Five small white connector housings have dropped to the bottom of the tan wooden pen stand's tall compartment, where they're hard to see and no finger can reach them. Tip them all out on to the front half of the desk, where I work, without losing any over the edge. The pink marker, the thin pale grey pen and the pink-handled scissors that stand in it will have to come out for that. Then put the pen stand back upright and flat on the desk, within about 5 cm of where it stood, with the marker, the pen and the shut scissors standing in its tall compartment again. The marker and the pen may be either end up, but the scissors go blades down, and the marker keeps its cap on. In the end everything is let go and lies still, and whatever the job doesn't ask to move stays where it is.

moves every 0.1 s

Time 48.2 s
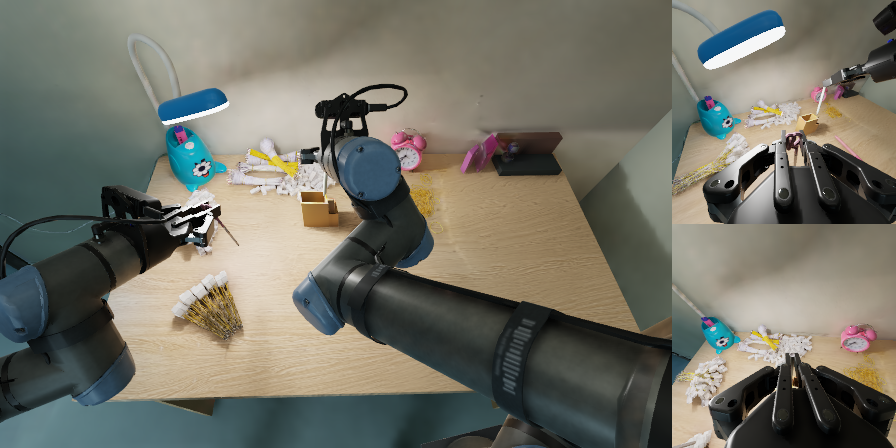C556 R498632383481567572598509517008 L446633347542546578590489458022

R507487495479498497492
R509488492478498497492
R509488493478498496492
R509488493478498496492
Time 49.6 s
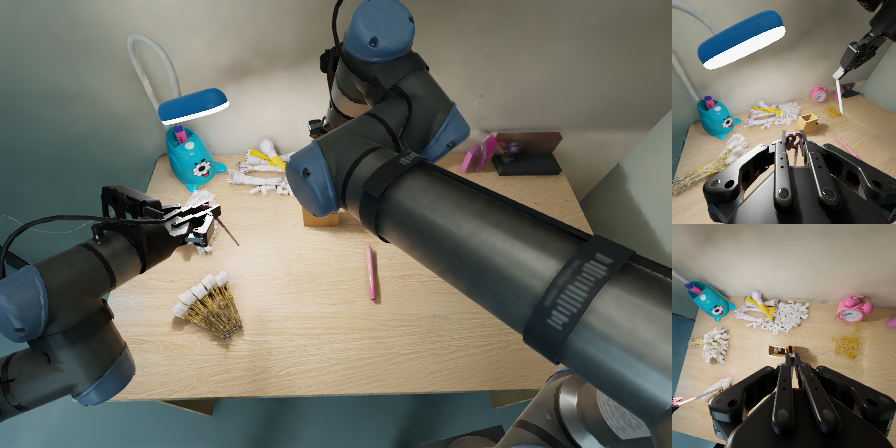C556 R503628379486593533598508517008 L446633347542546578590489458022

R532575488476501490492
R548601477464502488492
R559610465457503489492
R561602454454506492492
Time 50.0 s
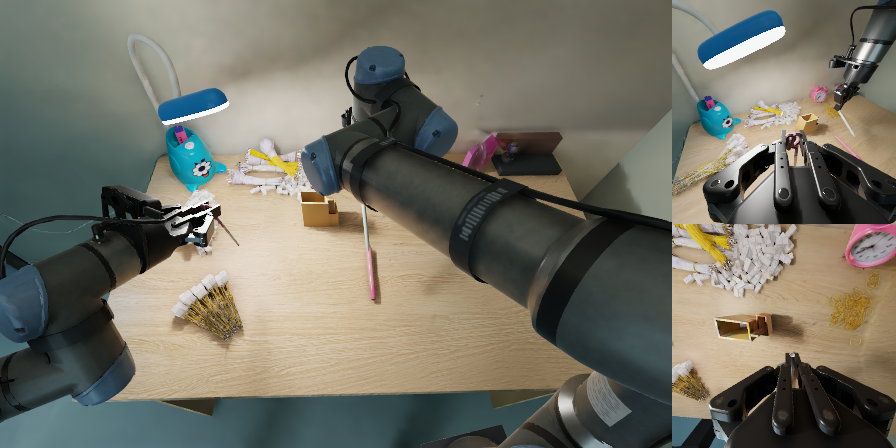C556 R521663370500599490599501512008 L446633347542546578590489458022

R556585449457508495492
R544561454464508497492
R528537468476506499492
R512516485489503499492
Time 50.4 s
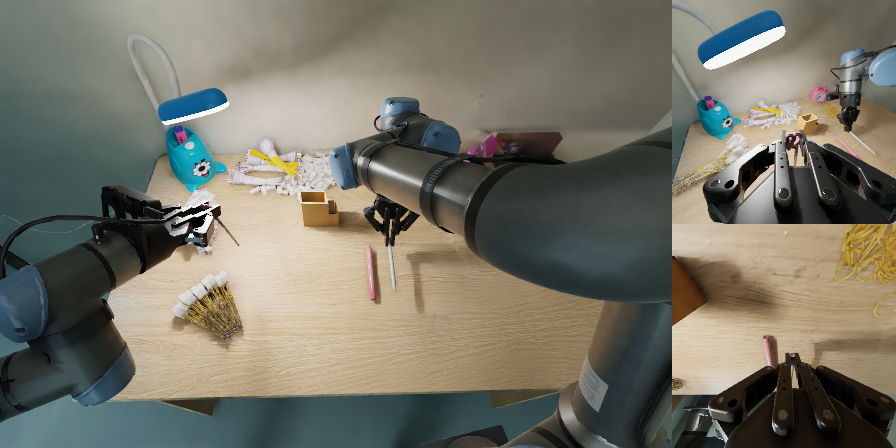C556 R535683356502588452600500504008 L446633347542546578590489458022

R502504496
hold
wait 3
R500505499
R500510500
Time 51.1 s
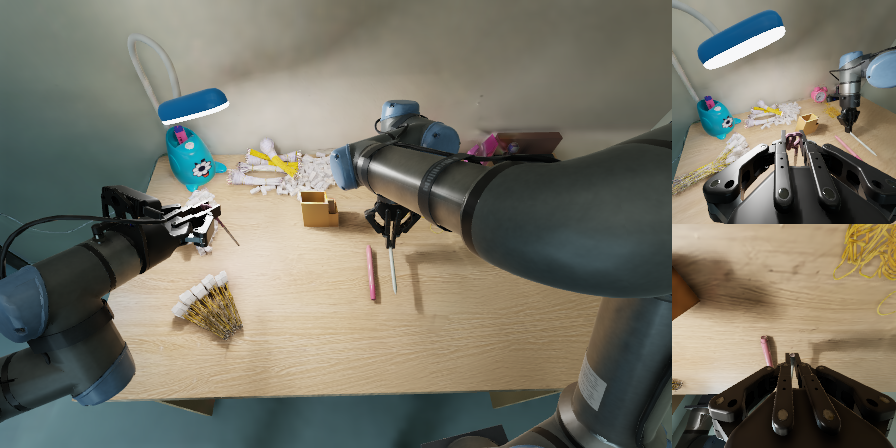C556 R536685355502587450600500503008 L446633347542546578590489458022

R500510500
R500510499
R501510499
R501512499
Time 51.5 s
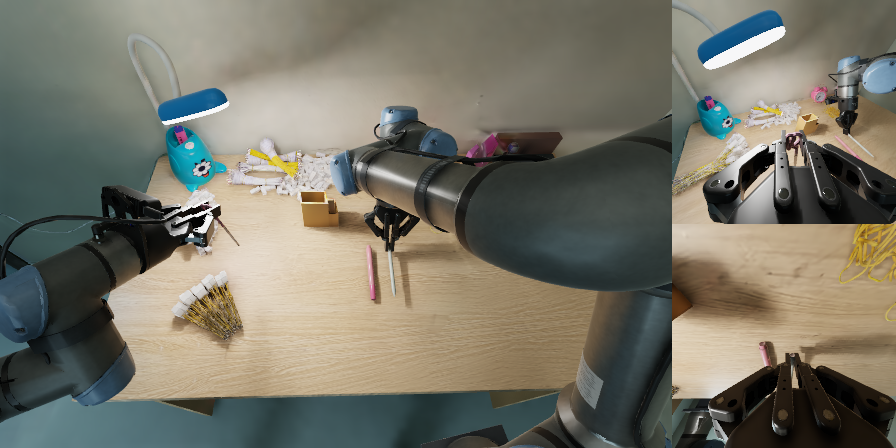C556 R535688355502587450600500503008 L446633347542546578590489458022

R500507499
R500506499
R500506499
R500506500
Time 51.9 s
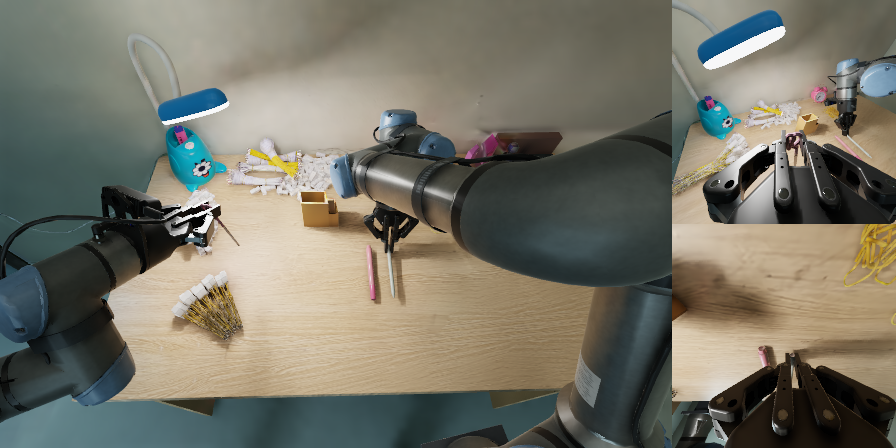C556 R535690355502587450600500503008 L446633347542546578590489458022

R501504499
R501502499500500500518
R500501499500500501518
R500501499500500500518
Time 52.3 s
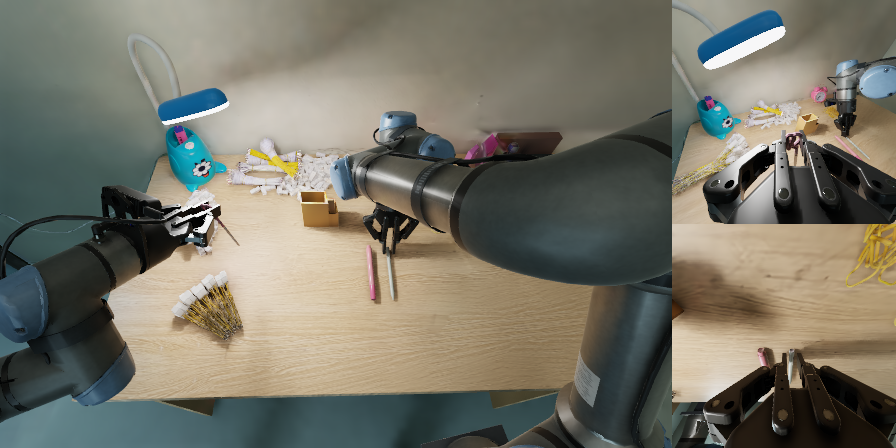C556 R535691355502587450600500503022 L446633347542546578590489458022

R500500500500500500508
R501497500504500500523
R500493500508499501523
R500489500511500501524
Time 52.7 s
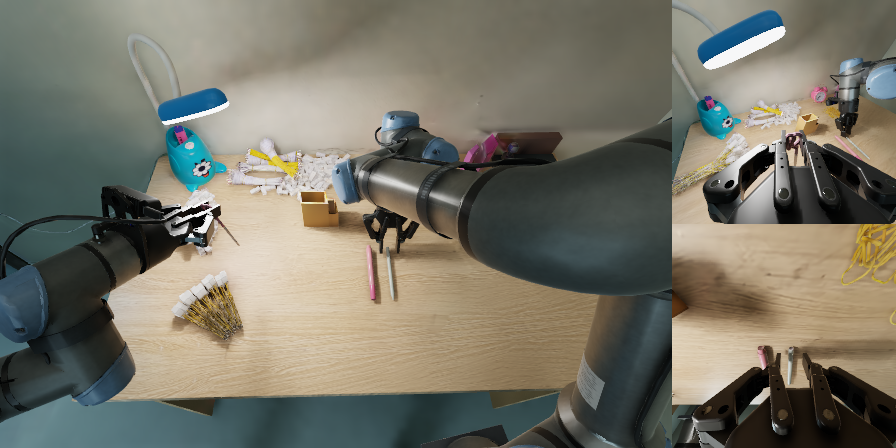C556 R536690355501589455600500503042 L446633347542546578590489458022

R500488501511500500515
R500488501511500500500
R499489501511500500500
R499493501507500500500
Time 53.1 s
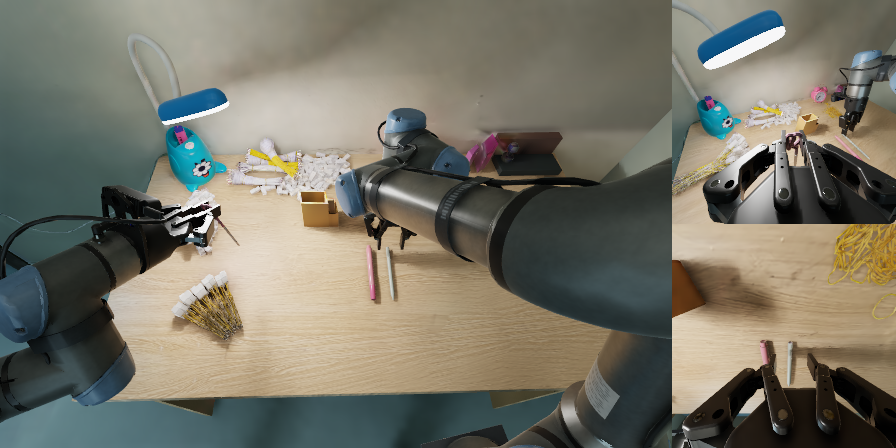C556 R536686356501595468600500503050 L446633347542546578590489458022

R499497501503500500500
hold
hold
hold
R495499504504495504525
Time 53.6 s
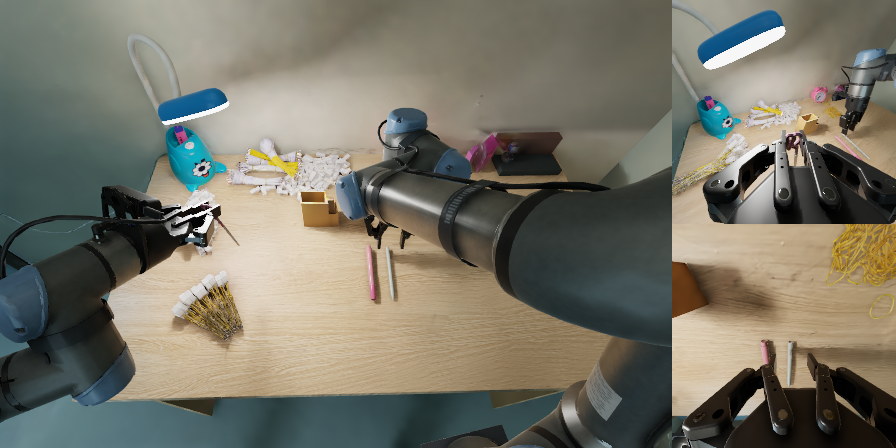C556 R536686356501595469600500504050 L446633347542546578590489458022

R490498507508490508525
R487496509511487511524
R487496509511487511511
R487495509511487510500
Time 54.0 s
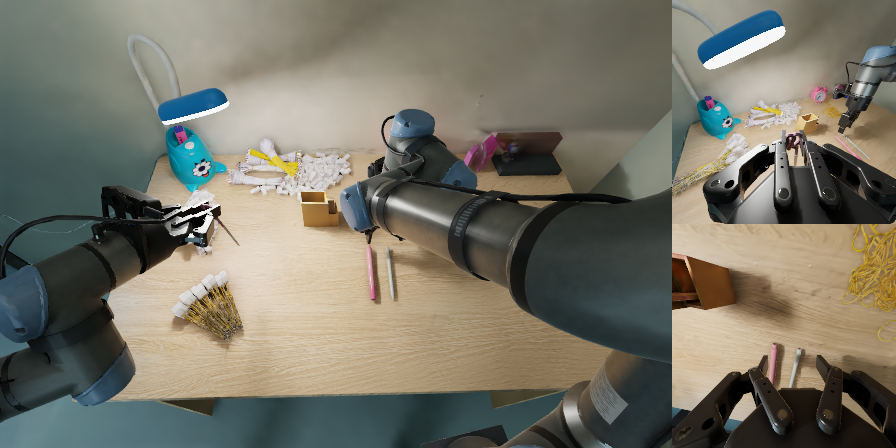C556 R532685359494598479598510517075 L446633347542546578590489458022

R487496509511486510500
R487495509511487510500
R488495509511487511500
R488494509511487511500
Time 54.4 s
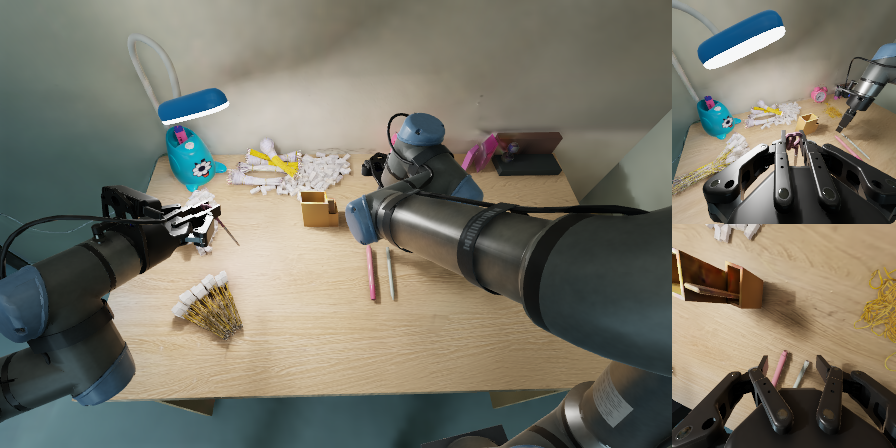C556 R527683362483598491592519535075 L446633347542546578590489458022

R488494509511486511500
R488494509511487511500
R489494509511487511500
R489493509511487511500
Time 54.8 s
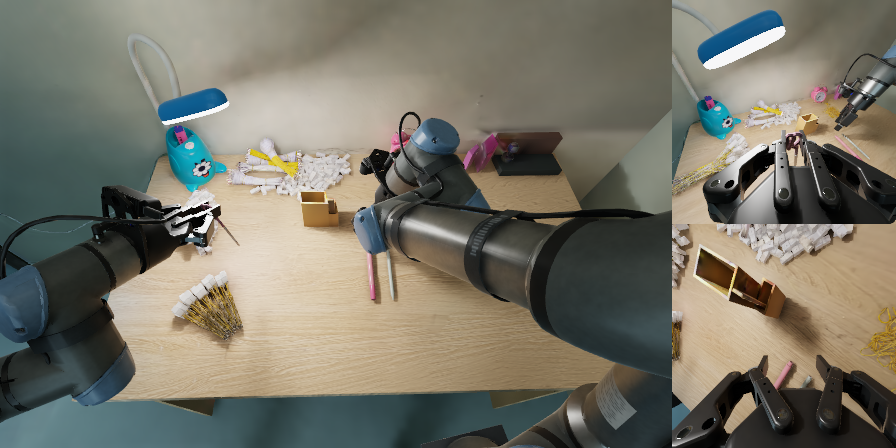C556 R522681366469595501579525555074 L446633347542546578590489458022

R488493509511487510500
R488494508510487510500
R489494508510487510500
R489494508511487511500
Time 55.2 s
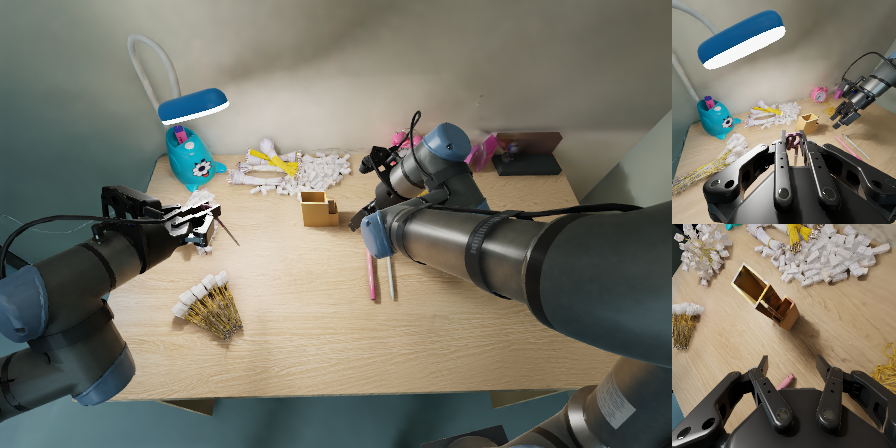C556 R517678369456589507565527571075 L446633347542546578590489458022

R489493508511487511500
R489493508511487511500
R490492508510487510500
R489492509511487510500
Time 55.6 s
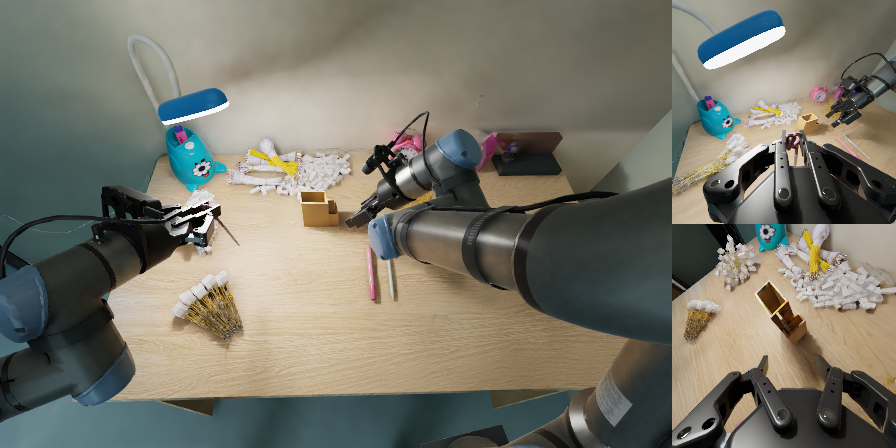C556 R513676371444582510551525582075 L446633347542546578590489458022

R489491508511487510500
R489491508511487511500
R489491508511487511500
R489491509511487511500
